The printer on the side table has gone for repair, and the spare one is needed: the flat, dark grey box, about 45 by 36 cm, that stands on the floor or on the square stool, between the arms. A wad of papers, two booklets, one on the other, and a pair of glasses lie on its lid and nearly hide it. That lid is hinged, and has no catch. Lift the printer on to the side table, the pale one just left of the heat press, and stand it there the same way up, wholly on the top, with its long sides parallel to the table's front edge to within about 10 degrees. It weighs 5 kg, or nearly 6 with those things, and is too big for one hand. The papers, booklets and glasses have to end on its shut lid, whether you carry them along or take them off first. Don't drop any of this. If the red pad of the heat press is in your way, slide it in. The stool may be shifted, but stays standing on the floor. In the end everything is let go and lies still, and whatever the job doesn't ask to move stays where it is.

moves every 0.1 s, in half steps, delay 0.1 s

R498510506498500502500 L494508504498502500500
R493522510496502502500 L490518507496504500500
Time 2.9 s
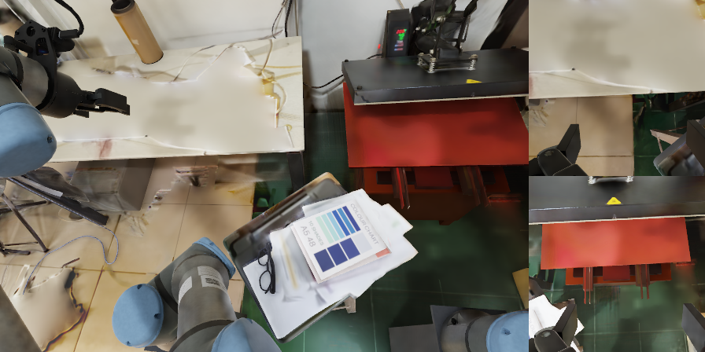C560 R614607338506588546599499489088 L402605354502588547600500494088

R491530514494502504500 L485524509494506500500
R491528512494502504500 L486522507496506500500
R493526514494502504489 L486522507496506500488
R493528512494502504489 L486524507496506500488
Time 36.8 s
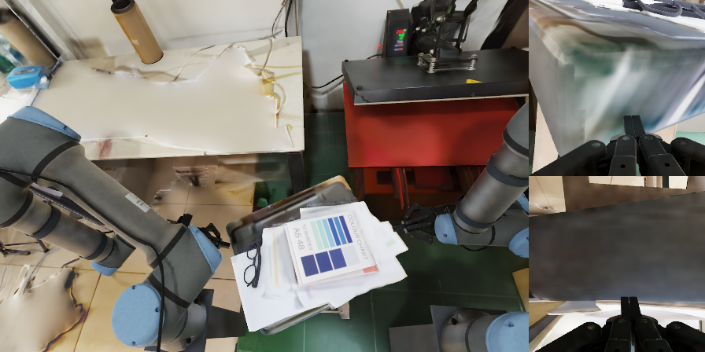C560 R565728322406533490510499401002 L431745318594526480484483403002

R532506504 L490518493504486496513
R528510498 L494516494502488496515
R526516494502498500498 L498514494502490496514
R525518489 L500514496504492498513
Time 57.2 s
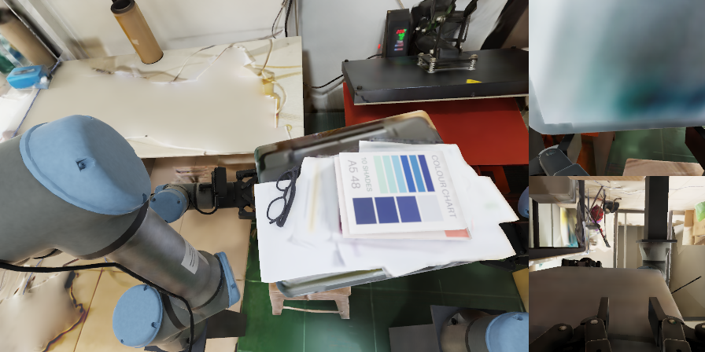C560 R585685300401514502499502400036 L480687341597523510510499401087

R485482511 L487482517502502502500
R487482511 L487482517
R487480511500504500500 L487482517
R485480511 L485480517
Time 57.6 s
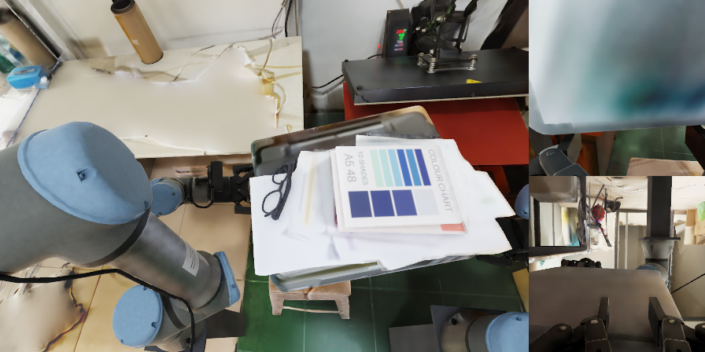C560 R583683301401514502498502400036 L478684343597524509509499400087

R485482511 L485482517
R485480513 L485480517
R485480513500502498500 L485480519502500502500
R485480513 L487482519
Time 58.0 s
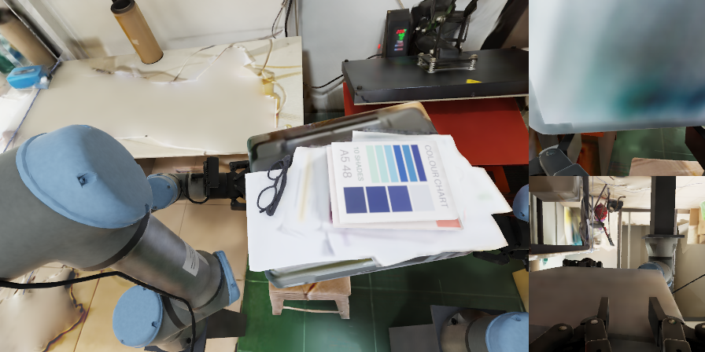C560 R580680303401514504497502400036 L476682346597524508509499400086

R487480511 L487482517
R485480513 L487480517500502502500
R487482513 L487482515
R487478513502502498500 L487480517
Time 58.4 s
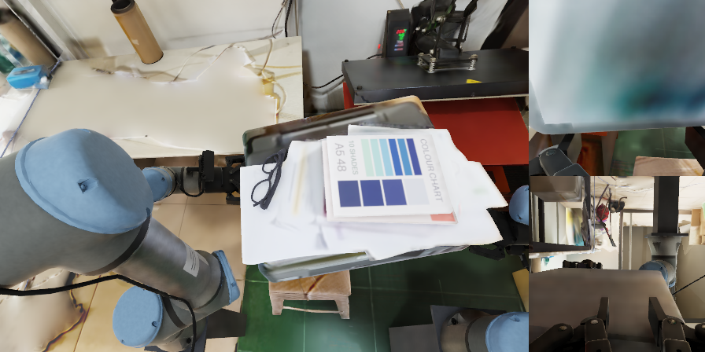C560 R577677305401515504496502400036 L474679348596525508508499400086

R487478515 L487480517
R489480513 L487482517
R489480513500502498500 L489482515
R489480515 L487480515502500502500
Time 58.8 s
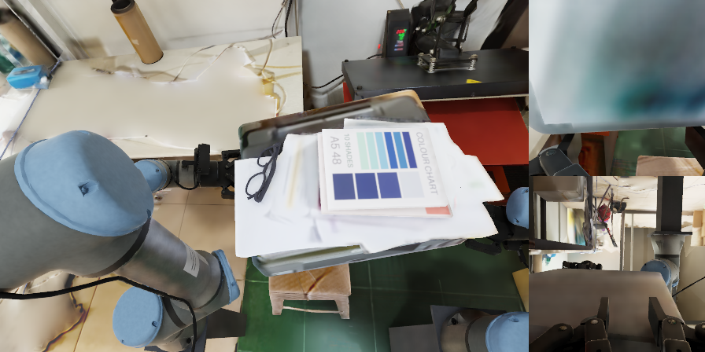C560 R575674307401516505496503400036 L472676351596526507508498400086

R487476519500502496500 L485476519
R489476517 L487476517
R491478514 L491482514
R493482514502500498500 L491482514502500502500
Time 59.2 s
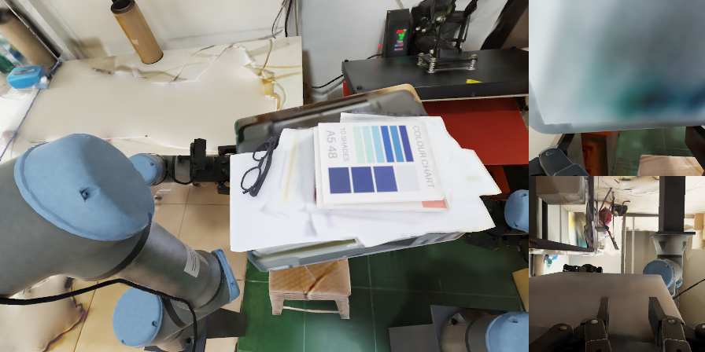C560 R573671309402518505495502400036 L469673353596526507507499400086

R495484510 L493488510
R498488508 L496488508
R498492504 L498492506
R500494504 L500494504
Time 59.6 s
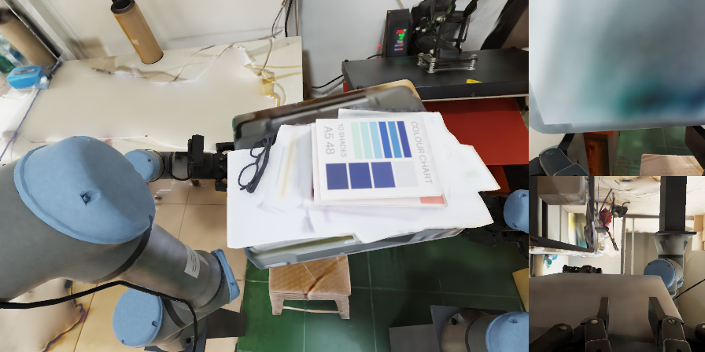C560 R572670310402519505496503400036 L468672354596527506507499400086

R500494504 L500496504
R500496504 L500496504
R500496506 L500496504
R500496506 L500496504
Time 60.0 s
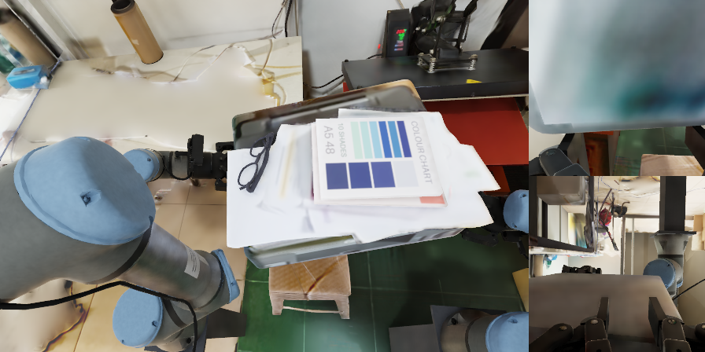C560 R572670310402519505496503400036 L468671354596527506507499400086

R500494504 L500496504
R500494504 L500496504
R500494504 L500496504
R500496504 L500496504
